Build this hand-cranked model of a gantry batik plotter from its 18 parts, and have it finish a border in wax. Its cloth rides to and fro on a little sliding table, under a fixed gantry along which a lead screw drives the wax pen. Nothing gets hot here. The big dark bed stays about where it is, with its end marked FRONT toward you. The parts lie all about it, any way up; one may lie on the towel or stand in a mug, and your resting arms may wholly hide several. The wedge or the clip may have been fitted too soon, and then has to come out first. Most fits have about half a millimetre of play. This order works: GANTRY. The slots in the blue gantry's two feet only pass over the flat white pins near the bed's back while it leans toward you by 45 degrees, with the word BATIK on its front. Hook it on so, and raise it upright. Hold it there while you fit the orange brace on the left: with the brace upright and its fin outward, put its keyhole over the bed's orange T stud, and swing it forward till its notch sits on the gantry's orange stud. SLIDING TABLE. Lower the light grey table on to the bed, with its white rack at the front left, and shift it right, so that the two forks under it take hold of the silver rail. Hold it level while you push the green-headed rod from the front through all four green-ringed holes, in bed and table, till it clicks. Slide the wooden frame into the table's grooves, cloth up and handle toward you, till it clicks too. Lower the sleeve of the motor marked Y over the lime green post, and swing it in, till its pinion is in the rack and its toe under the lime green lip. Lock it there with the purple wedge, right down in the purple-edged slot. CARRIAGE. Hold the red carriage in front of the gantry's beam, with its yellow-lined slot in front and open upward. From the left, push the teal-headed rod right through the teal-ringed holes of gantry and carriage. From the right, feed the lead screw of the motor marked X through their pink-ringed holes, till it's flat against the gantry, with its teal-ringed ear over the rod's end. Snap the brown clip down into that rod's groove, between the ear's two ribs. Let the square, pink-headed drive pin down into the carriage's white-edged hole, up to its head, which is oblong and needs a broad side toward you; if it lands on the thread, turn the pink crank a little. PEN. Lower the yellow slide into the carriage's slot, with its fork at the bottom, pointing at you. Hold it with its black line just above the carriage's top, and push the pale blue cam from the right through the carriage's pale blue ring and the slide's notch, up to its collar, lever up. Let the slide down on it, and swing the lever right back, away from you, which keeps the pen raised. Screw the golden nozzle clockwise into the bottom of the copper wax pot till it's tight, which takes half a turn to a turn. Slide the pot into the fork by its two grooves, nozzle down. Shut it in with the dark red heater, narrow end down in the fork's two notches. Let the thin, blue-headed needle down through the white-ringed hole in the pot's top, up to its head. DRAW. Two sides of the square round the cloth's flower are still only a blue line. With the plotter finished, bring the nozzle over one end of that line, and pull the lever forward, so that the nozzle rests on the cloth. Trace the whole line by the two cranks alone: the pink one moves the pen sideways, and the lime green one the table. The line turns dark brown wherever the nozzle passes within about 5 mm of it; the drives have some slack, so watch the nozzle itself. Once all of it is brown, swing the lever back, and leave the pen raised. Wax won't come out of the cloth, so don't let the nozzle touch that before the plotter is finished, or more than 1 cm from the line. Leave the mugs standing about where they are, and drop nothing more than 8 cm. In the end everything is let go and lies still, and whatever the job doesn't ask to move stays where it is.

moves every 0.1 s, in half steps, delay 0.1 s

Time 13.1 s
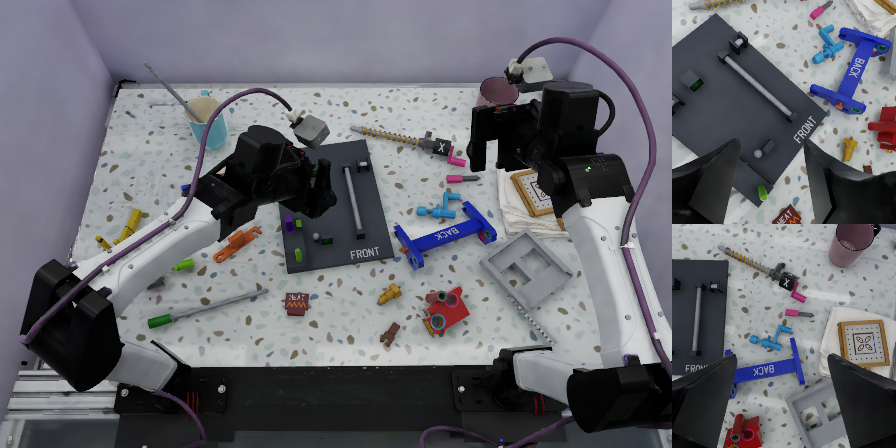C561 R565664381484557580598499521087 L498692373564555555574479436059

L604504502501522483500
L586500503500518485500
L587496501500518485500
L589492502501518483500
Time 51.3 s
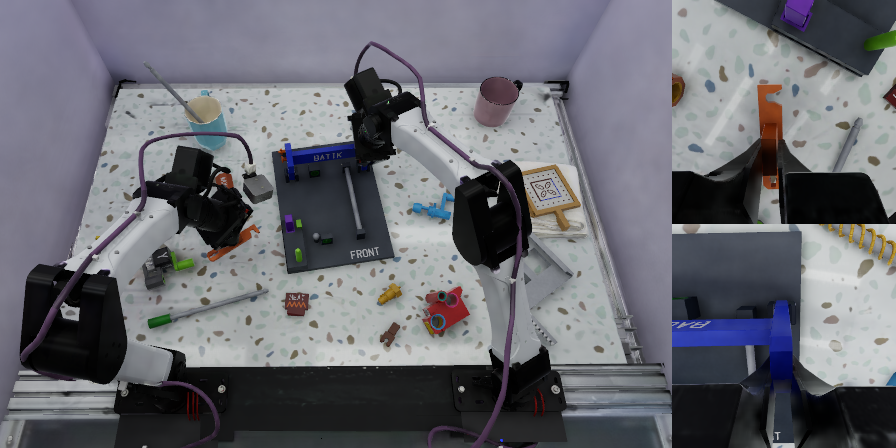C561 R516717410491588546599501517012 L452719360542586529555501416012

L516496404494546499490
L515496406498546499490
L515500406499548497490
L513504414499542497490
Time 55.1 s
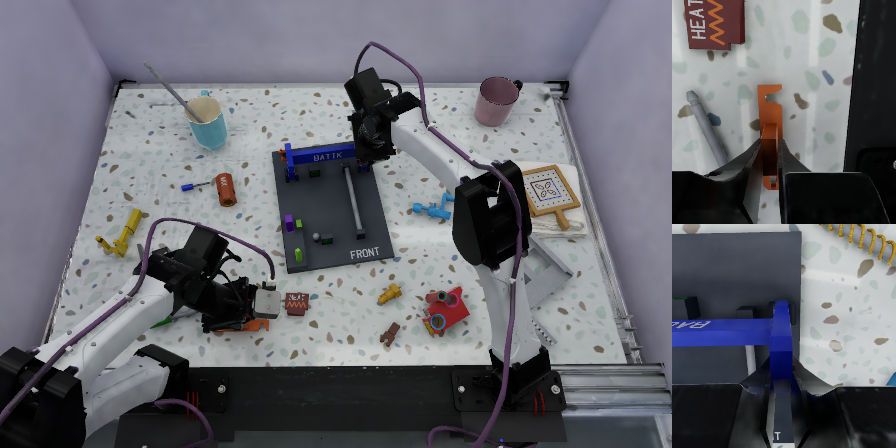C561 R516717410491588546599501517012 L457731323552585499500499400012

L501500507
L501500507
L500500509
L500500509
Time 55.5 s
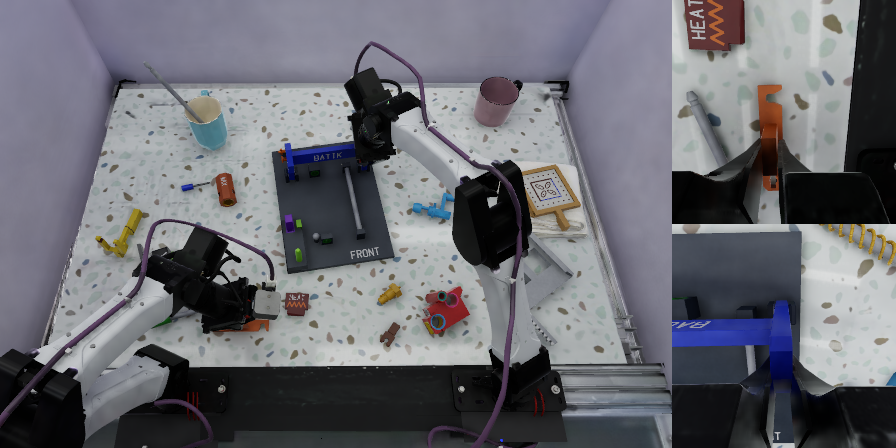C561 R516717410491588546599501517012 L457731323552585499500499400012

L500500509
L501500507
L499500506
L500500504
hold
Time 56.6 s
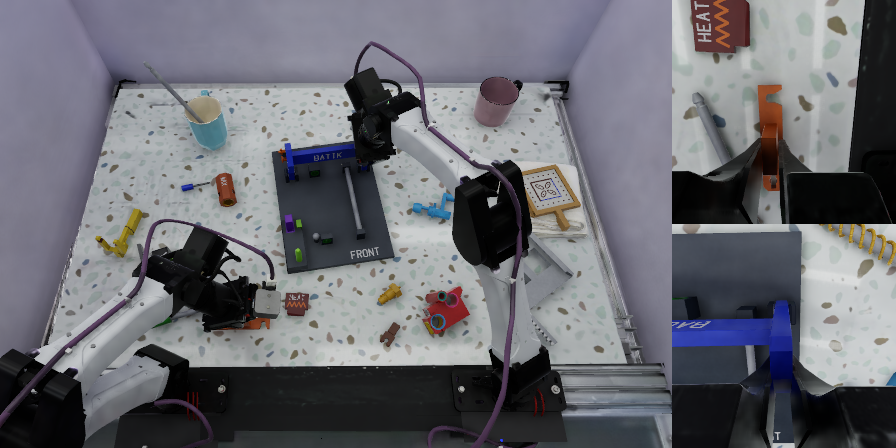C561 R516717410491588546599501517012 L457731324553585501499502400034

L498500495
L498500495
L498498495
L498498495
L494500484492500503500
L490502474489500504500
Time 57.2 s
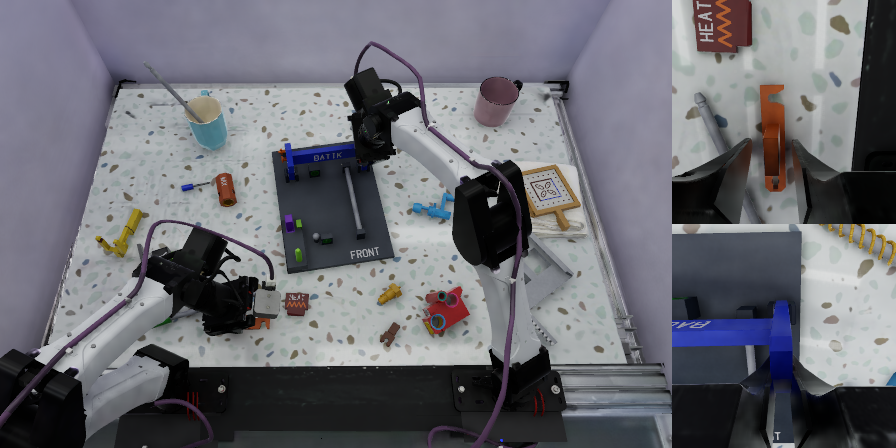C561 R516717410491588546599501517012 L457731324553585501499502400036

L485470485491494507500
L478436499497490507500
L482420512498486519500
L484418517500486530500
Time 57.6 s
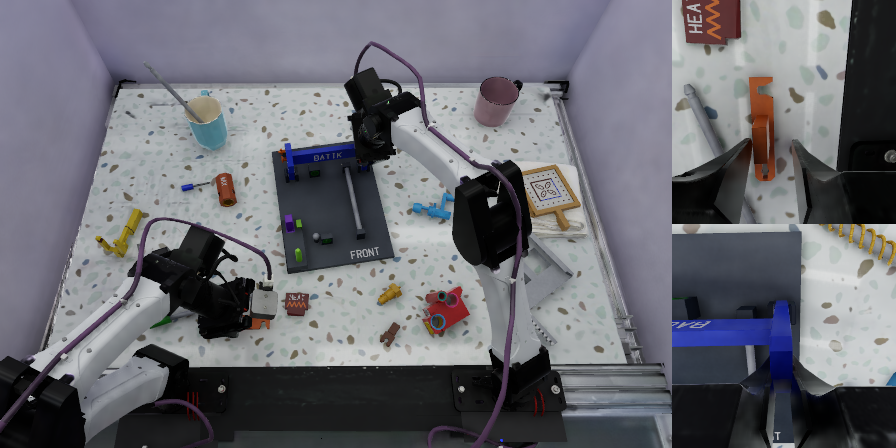C561 R516717410491588546599501517012 L455725324551586501502500400036

L492444503497490547500
L498460495496492555500
L501476494495490561500
L498480504501486562500
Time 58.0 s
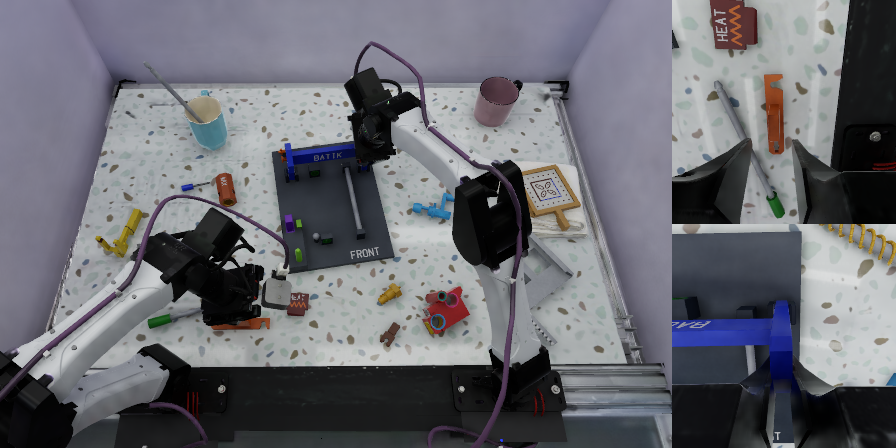C561 R516717410491588546599501517012 L458717323534594499498499400036

L500482509506484561500
L500482511509486560500
L502482512509486559500
L502486512511488559500
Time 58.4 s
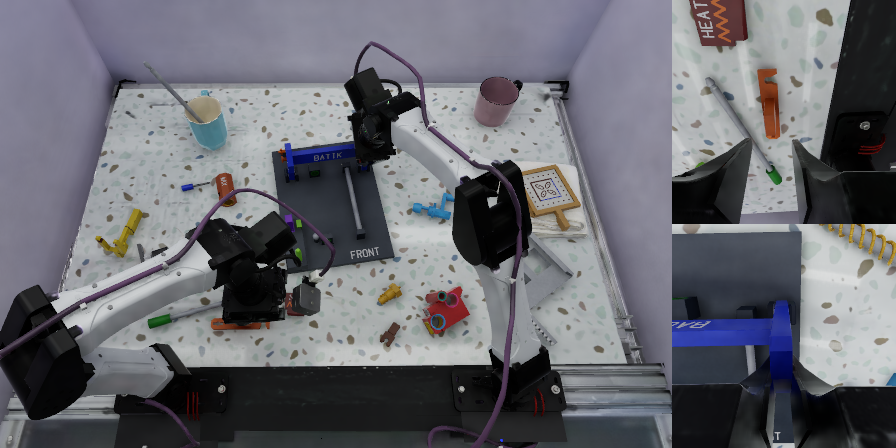C561 R516717410491588546599501517012 L462716323507600498498498400036

L502488510511490559500
L503490508511492559500
L505494509511492559500
L504496511511494559500
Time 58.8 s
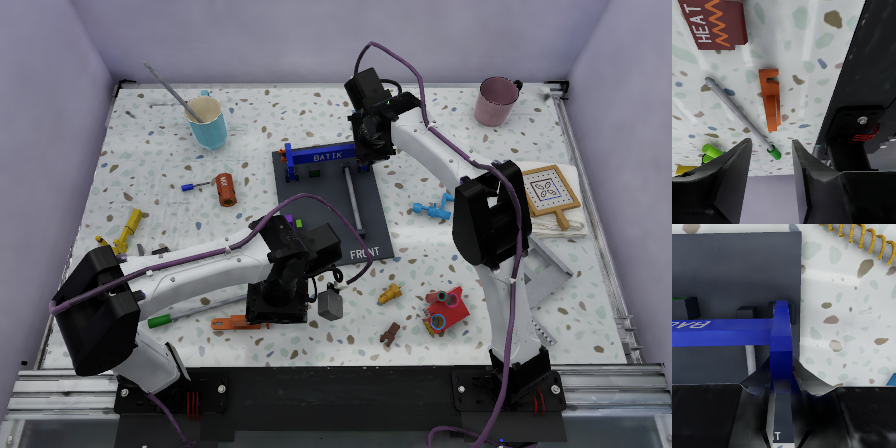C561 R516717410491588546599501517012 L465717324481598498499497400036

L510508511512496553500
L514512513512498547500
L514512513513500536500
L496508509510500526500
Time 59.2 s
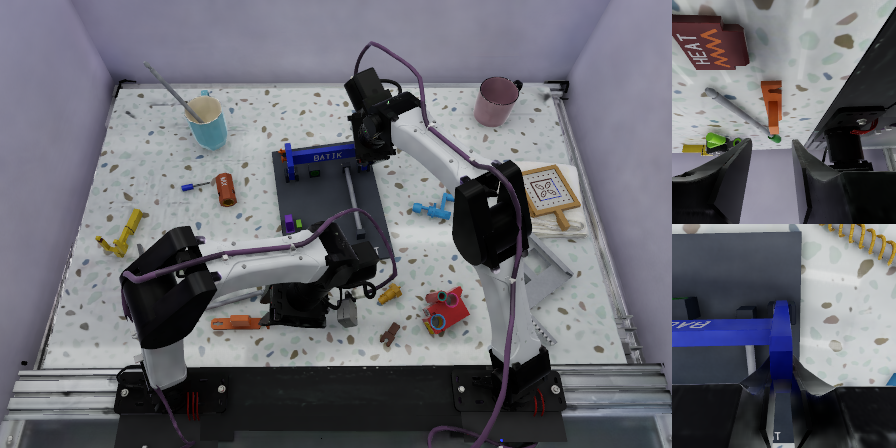C561 R516717410491588546599501517012 L470722324460592498500498400036

L481502505509500519500
L471500502508502517500
L469502502506502516500
L469504502506502516500
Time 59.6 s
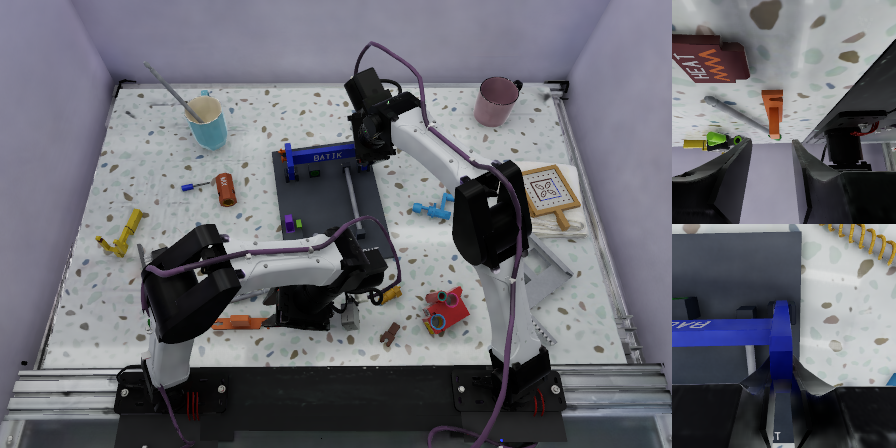C561 R516717410491588546599501517012 L468724324456590498500497400036

L474504504506502511500
L475506507506502511500
L475506507506502511500
L482502507507502509500
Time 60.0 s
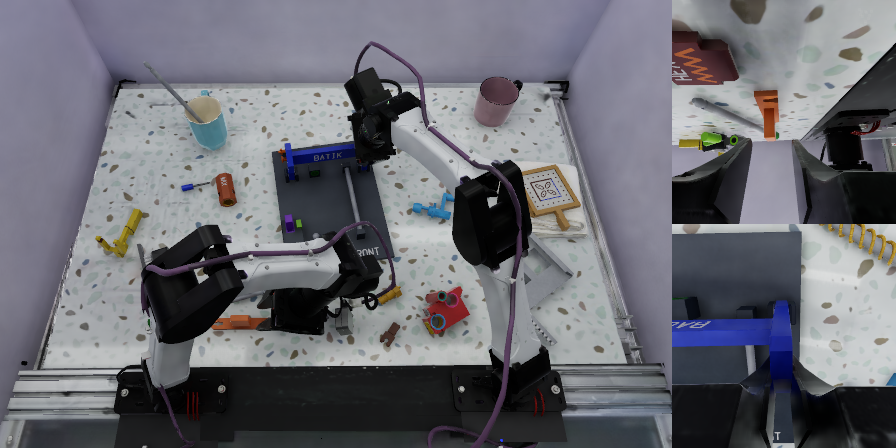C561 R516717410491588546599501517012 L466725323454589497500497400036

L483498508507502509500
L485496509507502509500
L485494509507502509500
L485494509507502509500
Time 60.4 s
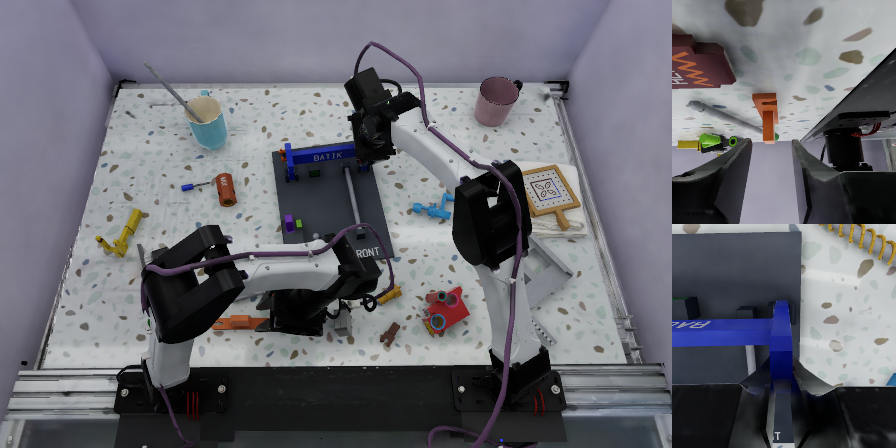C561 R516717410491588546599501517012 L466726323454589497500497400036

L485494509507502509500
L486494507507502509500
L489496506505500509500
L490496502502500505500
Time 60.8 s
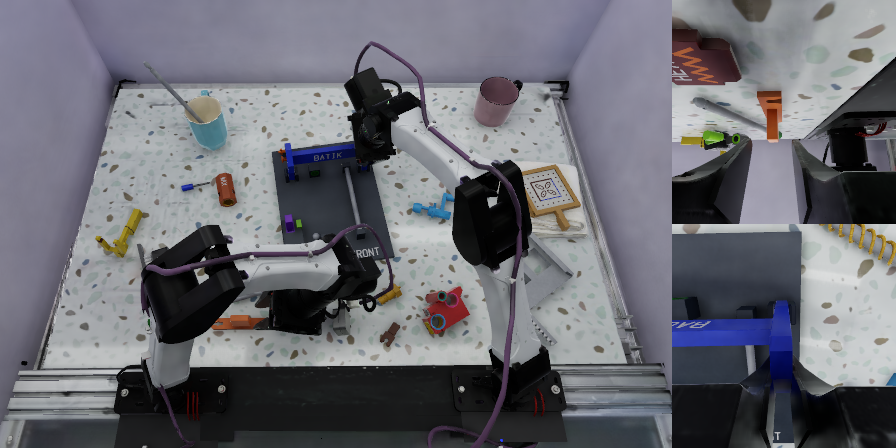C561 R516717410491588546599501517012 L465726324452588500499500400036

L492496499
L494496498
L497498497
hold
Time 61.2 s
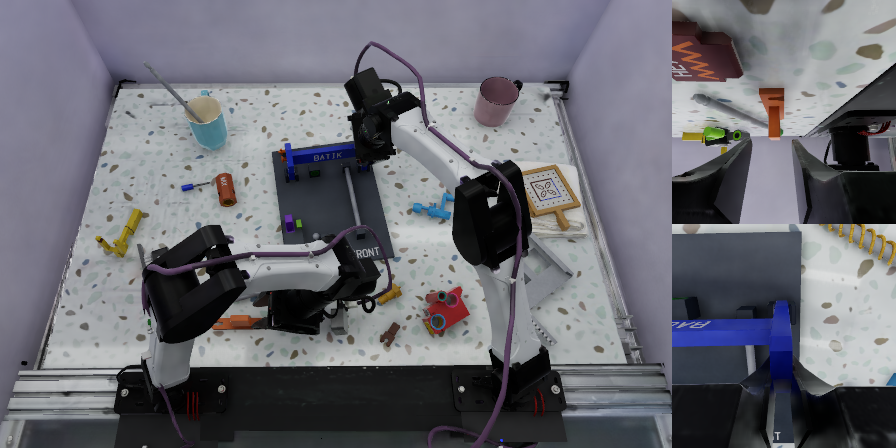C561 R516717410491588546599501517012 L464725324451587500499500400036

hold
hold
L493512501502500494500
L483522504502502490500
L487522505503502488500
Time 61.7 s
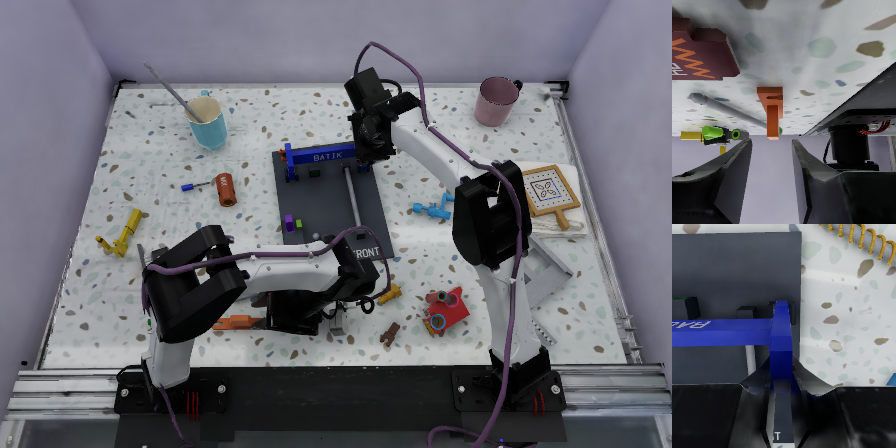C561 R516717410491588546599501517012 L461727323448586499500499400036

L495516511506502485500
L505512513506504485500
L500512511505504489500
L498512510502504490500
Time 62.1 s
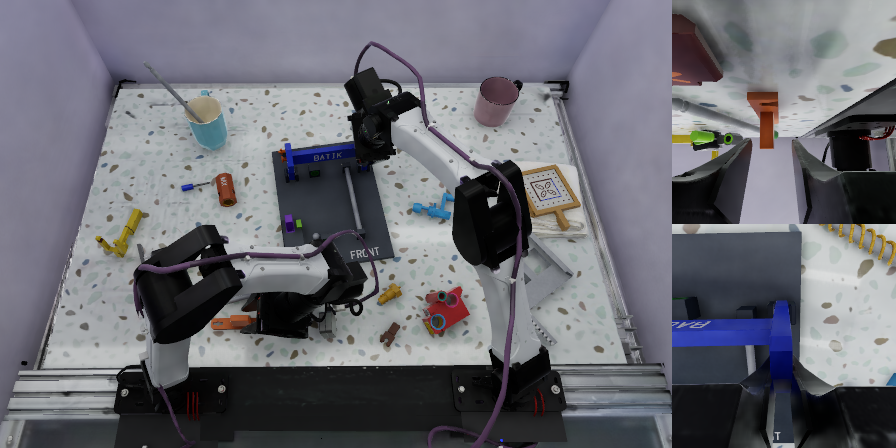C561 R516717410491588546599501517012 L458729323449586499501499400036

L500510511502506490500
L500510511502506490500
L506506511504506491500
L509508510503506493500
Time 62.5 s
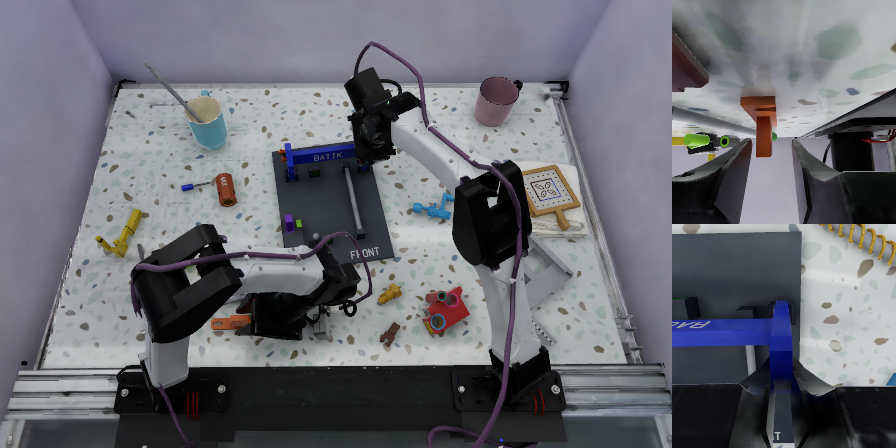C561 R516717410491588546599501517012 L455730322448586498502499400036

L511508509502506494500
L511508509501506494500
L509508508501506494500
L509506508501506494500
L509506508501506494500
L509506508501504494500
L509506508501504494500
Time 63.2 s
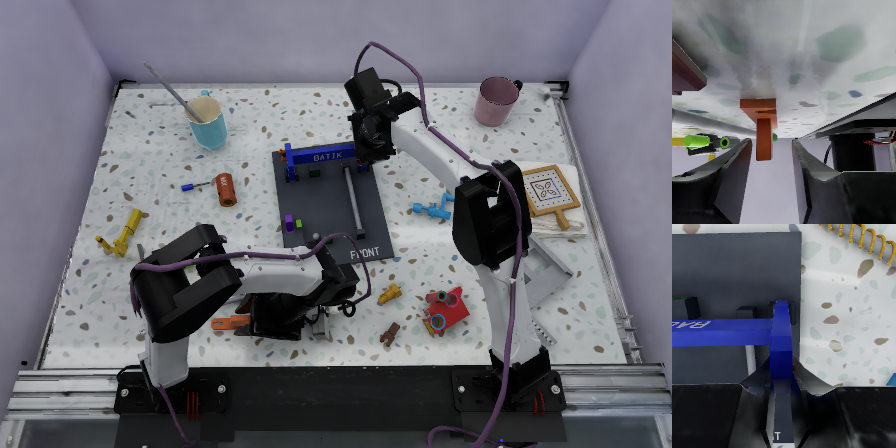C561 R516717410491588546599501517012 L455731323449586498501499400036

L509506508502504494500
L508504506
L505502504
hold
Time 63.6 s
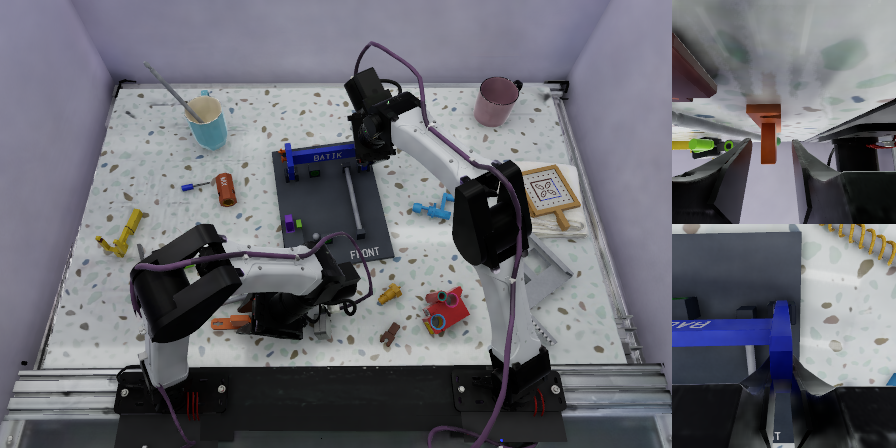C561 R516717410491588546599501517012 L456732324451587499500499400036

hold
hold
hold
hold
L501498498500500500463
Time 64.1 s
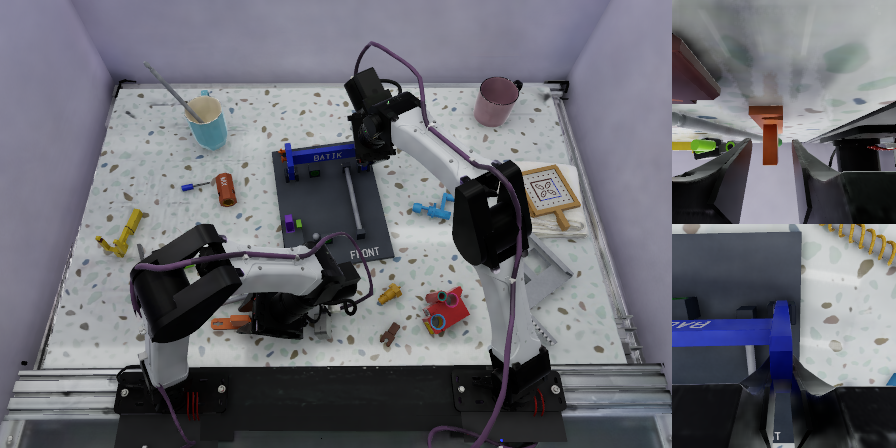C561 R516717410491588546599501517012 L456732324451587500500499400031

L501498498500500500463
L501498498500500500475
L500498500500498500489
L500498500500498500489
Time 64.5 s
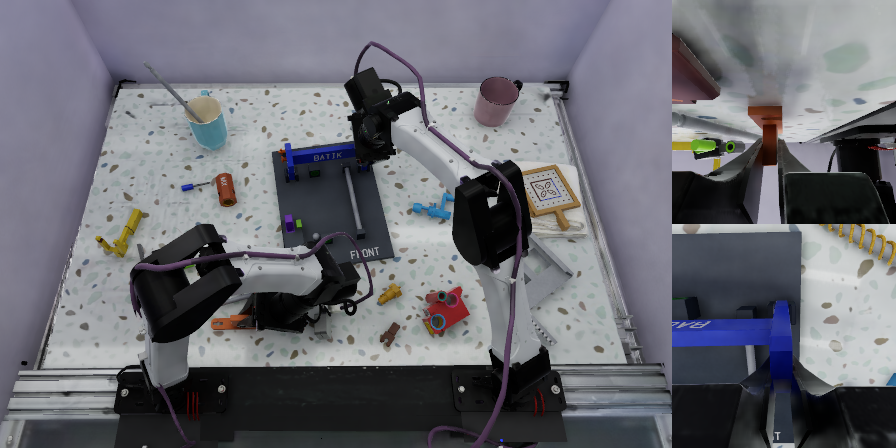C561 R516717410491588546599501517012 L456732324451587500499500400011

L498498499500500500489
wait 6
L504462502496504498490
L507426505495508496490
L510402533498504480490
L512392562500502465490
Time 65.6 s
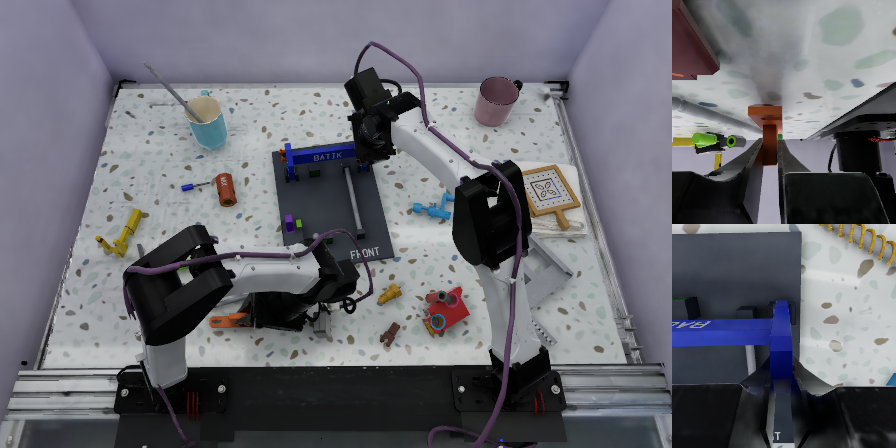C561 R516717410491588546599501517012 L458725325454589501497500400011

L506406586500498454490
L503420597501498452490
L509442595500504454490
L517456592502506455490
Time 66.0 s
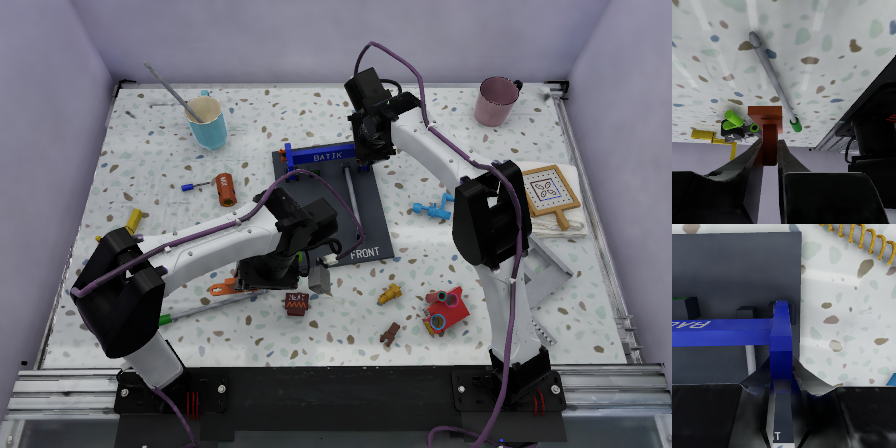C561 R516717410491588546599501517012 L456710341477597504505505400011

L522468575502510460490
L528474580506508457490
L535474590508508451490
L538478588509504454490
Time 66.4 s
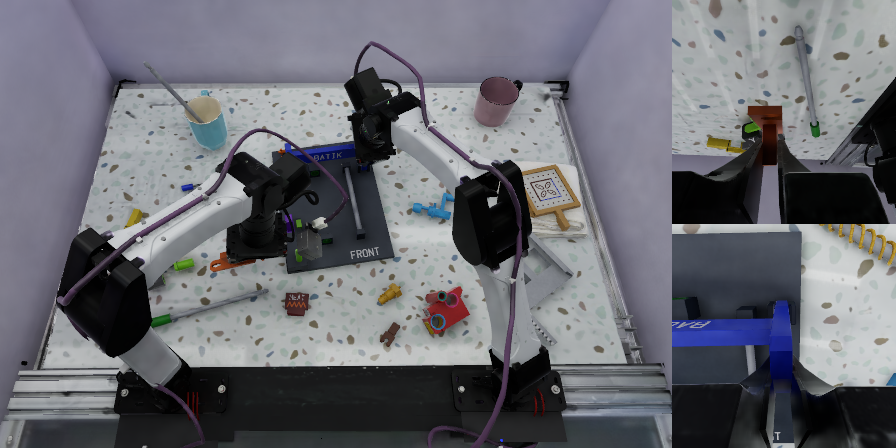C561 R516717410491588546599501517012 L455707349491600503506504400011

L540478598511504450490
L544484600512504448490
L543490593509504454490
L540490603511502450490
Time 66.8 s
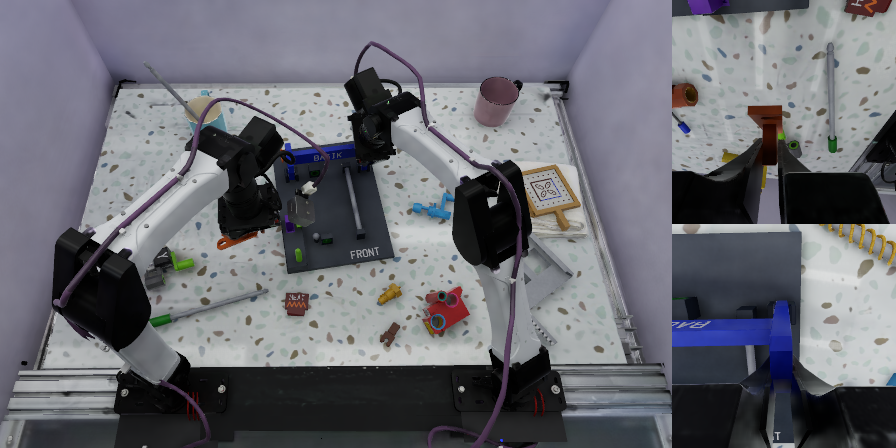C561 R516717410491588546599501517012 L456703360510599507511505401011

L543486606512504448490
L543486597510504452490
L537482606513502449490
L538480608514504447490
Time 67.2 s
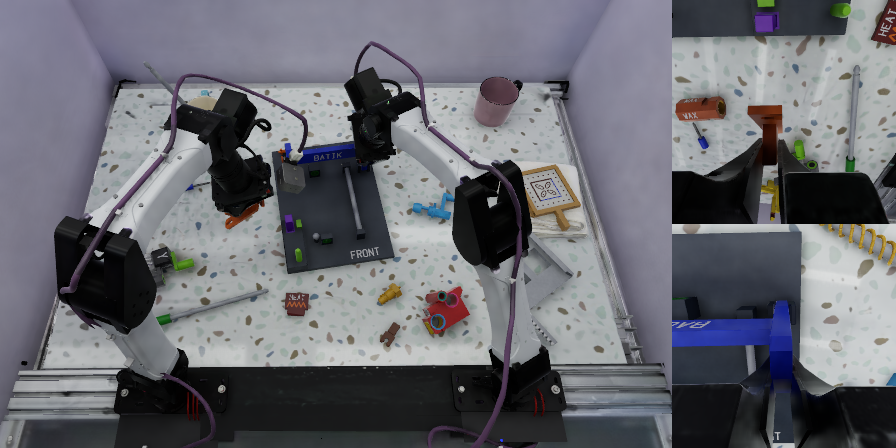C561 R516717410491588546599501517012 L457701372529595509515505401011

L538482597514504452490
L534482607517502451490
L535482609516504448490
L535480600516504453490
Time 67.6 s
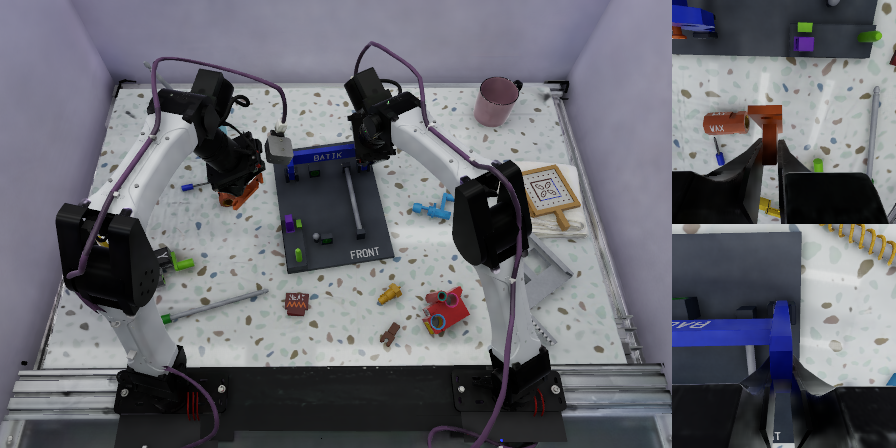C561 R516717410491588546599501517012 L457700382543590512519504402011

L528480610518502449490
L528482610519502447490
L532480601519504452490
L528484610520502450490
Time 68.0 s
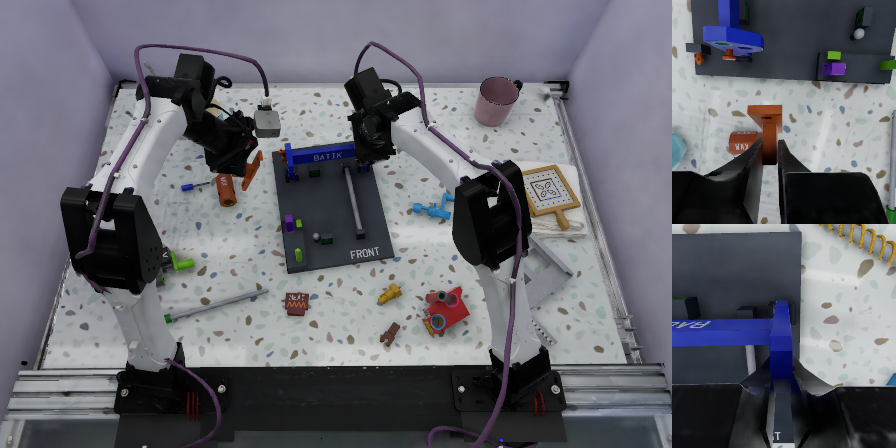C561 R516717410491588546599501517012 L457700396559579517524503403011

L528486610519502447490
L528482602519502452490
L521492607519500452490
L519496606519498452490
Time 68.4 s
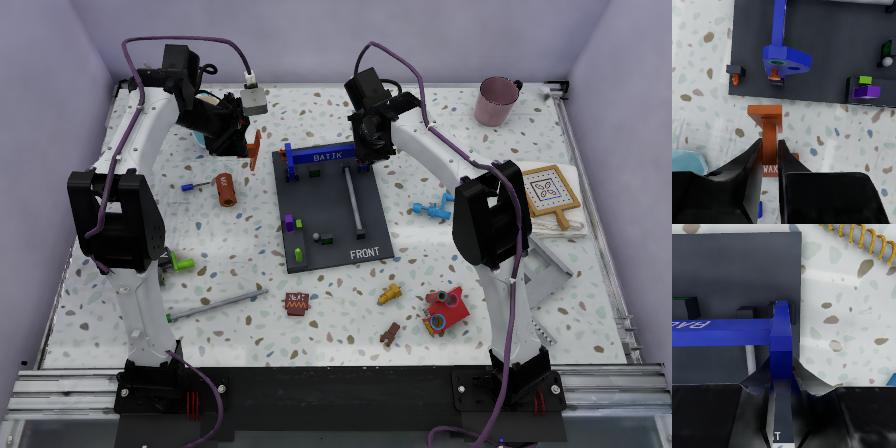C561 R516717410491588546599501517012 L457702406569569521526503403012

L520496605520500454490
L519512596518500458490
L521518583516500463490
L523518573516502468490
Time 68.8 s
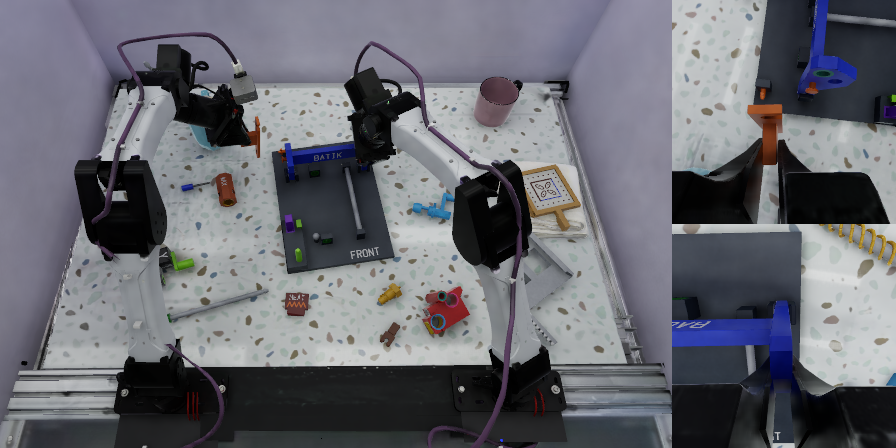C561 R516717410491588546599501517012 L457707417578558525530502404012

L523508558514502473490
L524508541511504479490
L525504528509504484490
L526508520508504486490
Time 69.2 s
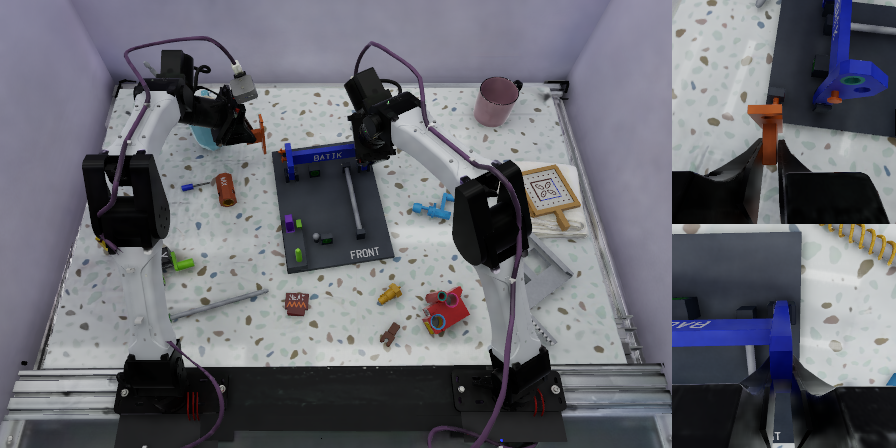C561 R516717410491588546599501517012 L458710421580554527531503405012

L527514514506504487490
L524520510503504488490
L526514511503506488490
L529512513505506489490
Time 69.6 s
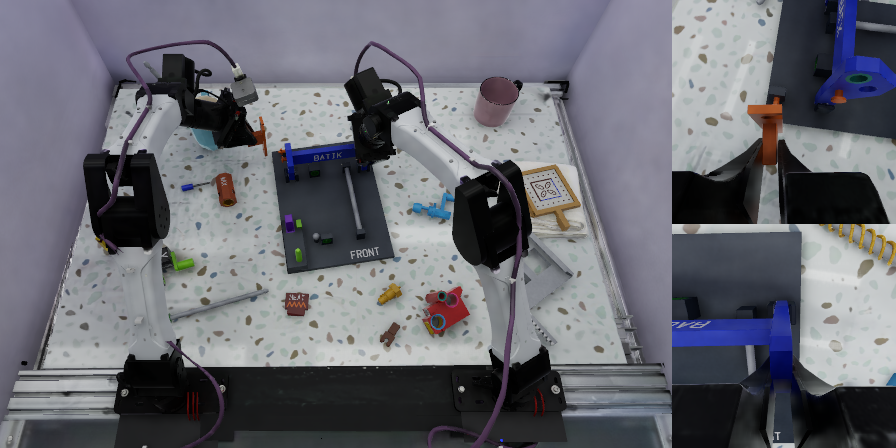C561 R516717410491588546599501517012 L458712420580554527531501405012

L530516511505506489490
L528516510504506491490
L526512511504506491490
L522506514505506489490
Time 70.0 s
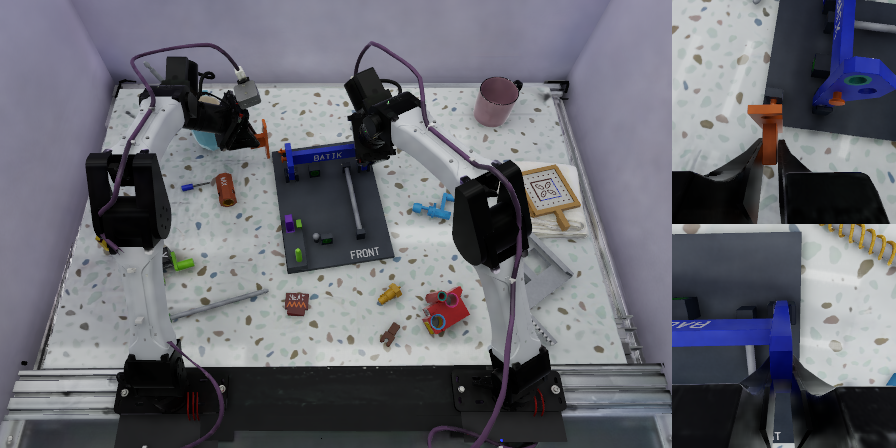C561 R516717410491588546599501517012 L460714420580554526530500405012

L520504515505504489490
L520504515505504489490
L520504515505504489490
L519504512504504491490
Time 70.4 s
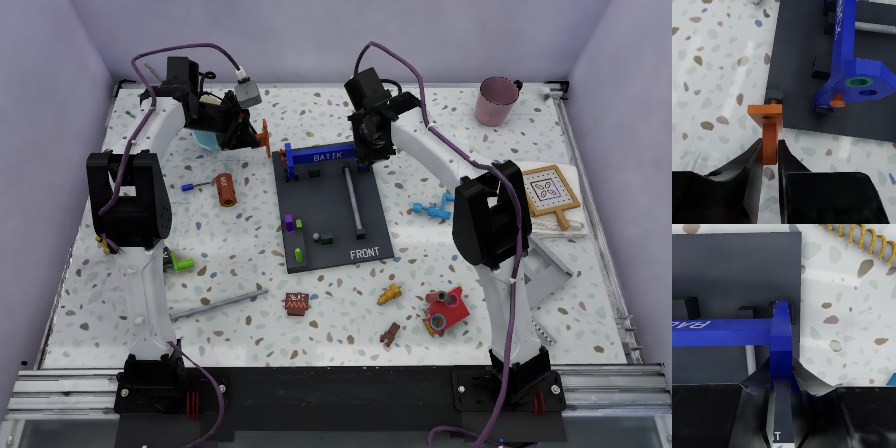C561 R516717410491588546599501517012 L460714421580553526530501405012

L516500509503504493490
L511494505504504495490
L505490504
L500490504
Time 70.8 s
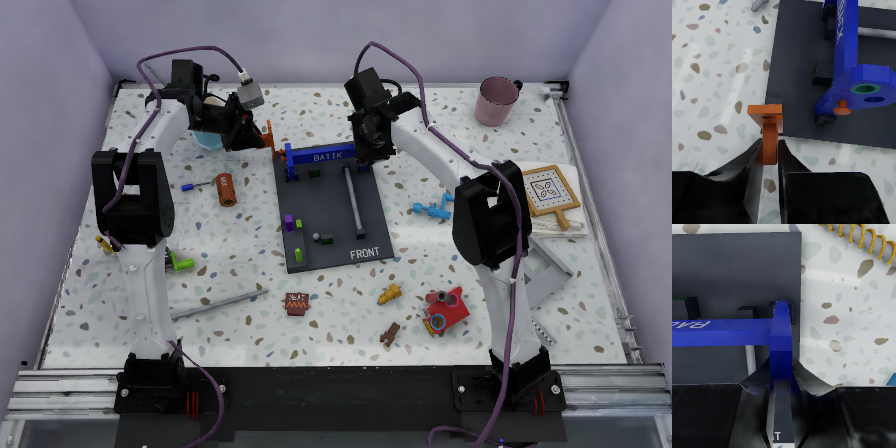C561 R516717410491588546599501517012 L463715421583551525529500404012

L498492504
L497494503
L497494503
L497496503
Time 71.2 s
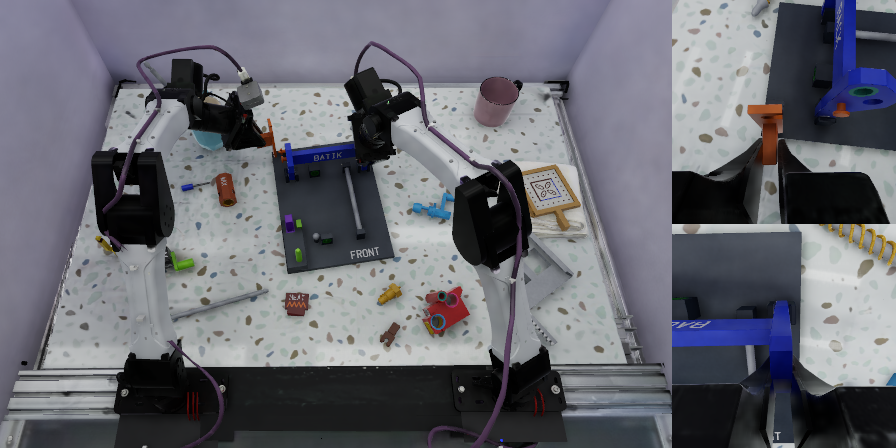C561 R516717410491588546599501517012 L463715422583550525528501404012

L497496501
hold
hold
L496502498
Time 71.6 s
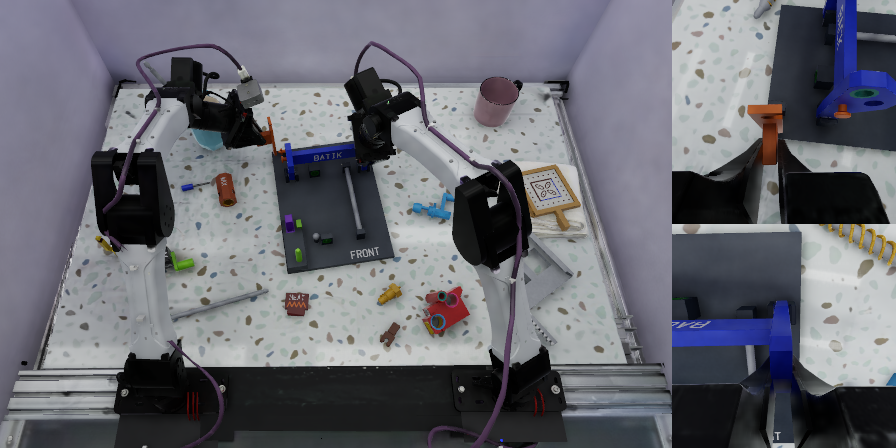C561 R516717410491588546599501517012 L463714422583550525528501404012

L497502497
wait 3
L499504497500500496490
L499506497500502491490
L507498499501506492490
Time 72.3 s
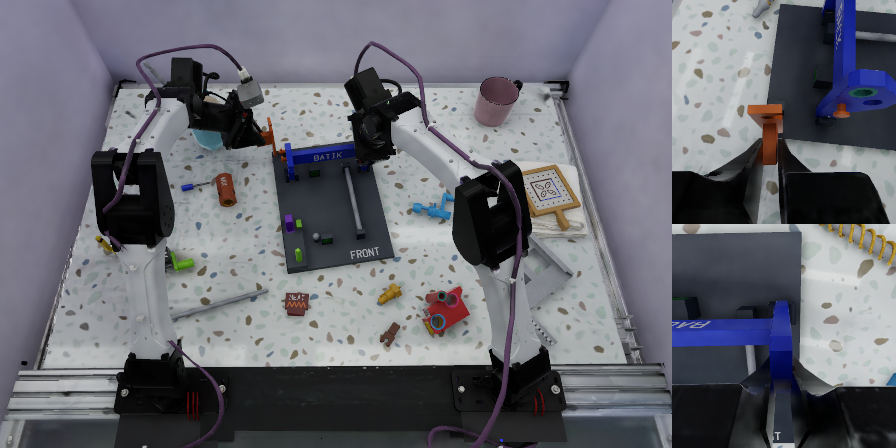C561 R516717410491588546599501517012 L463714422583549525528501404012

L517490501503510493490
L518492504504510495490
L520496504502510496490
L519502502500508496490
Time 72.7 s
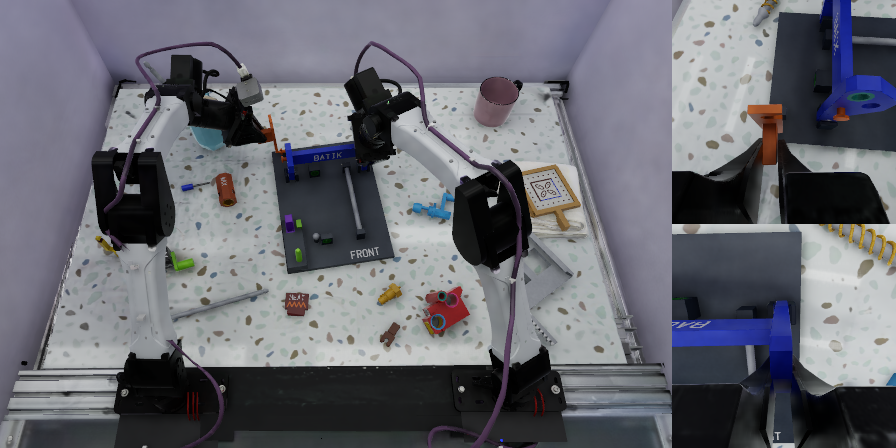C561 R516717410491588546599501517012 L463712423584548524525504403012

L522508499497508497490
L519516495495506496490
L516520494494504498490
L512522492494502498490
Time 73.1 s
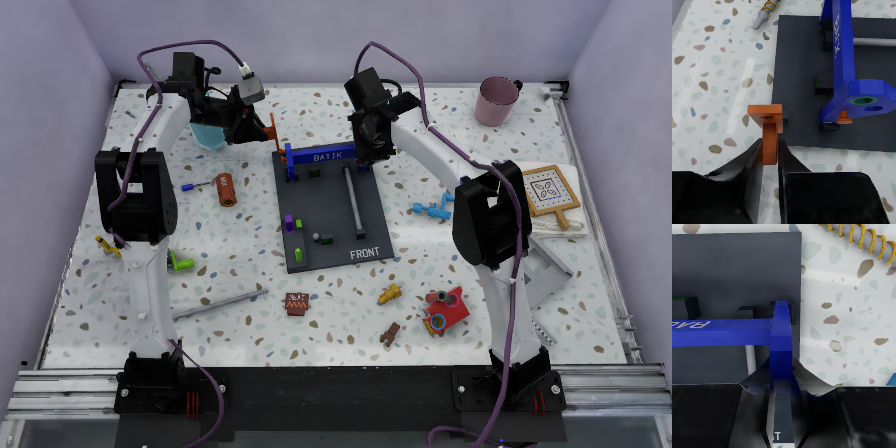C561 R516717410491588546599501517012 L464712423585548523524504403012

L512526492494502499490
L512526492494502499490
L512526492494502499490
L512526492494502499490
L512526492494502499490
L509526493494502499490
L509526493494502499490
L509526493494502499490
L509524493494502499490
L509524493494502499490
L509524493494502499490
L509524493
L509524493
L509524493
L509524493
L509524493
L496516489496500500490
L482508486495498502490
L475506487496496505490
L472504488494494508490
L471504492498494510490
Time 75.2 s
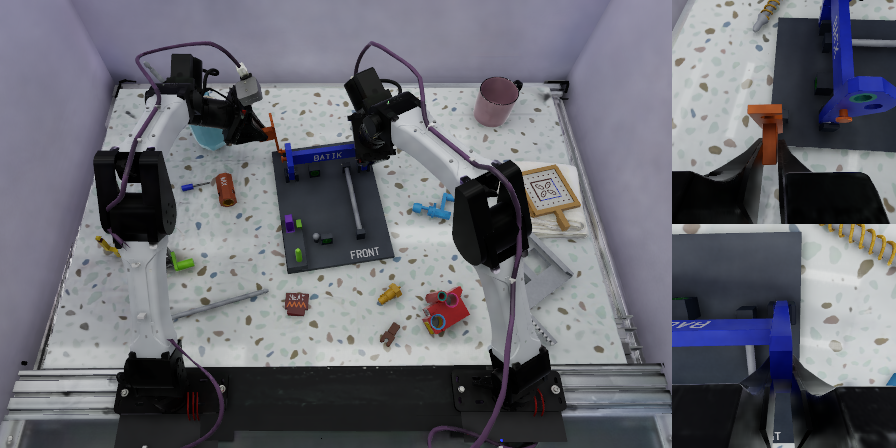C561 R516717410491588546599501517012 L464712423586546523523504403012

L467504495500492511490
L475508491498494510490
L482510490496494509490
L485512489493492510490
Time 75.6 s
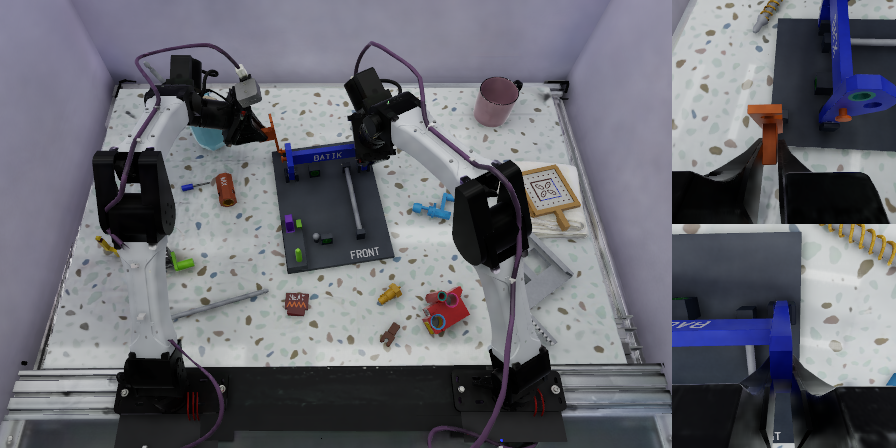C561 R516717410491588546599501517012 L464712423586545523523506403012

L487518490492494509490
L487522490490494509490
L489528491487494510490
L491534490487494510490
